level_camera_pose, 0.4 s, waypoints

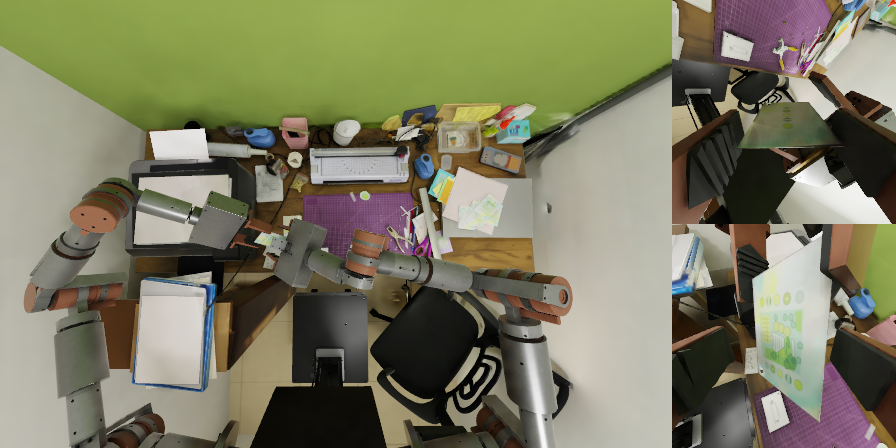R -156 600 10, -69 67 25, 34 -1 94, 72. L -198 581 24, 77 58 -27, 62 -60 51, 61. Camera 897, 0 100 9, 100 0 0
R461650252431567525534499594072 L451645256577558473562440551061

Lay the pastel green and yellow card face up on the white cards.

R461650252431567525534499594071 L451646256577558473533499594058
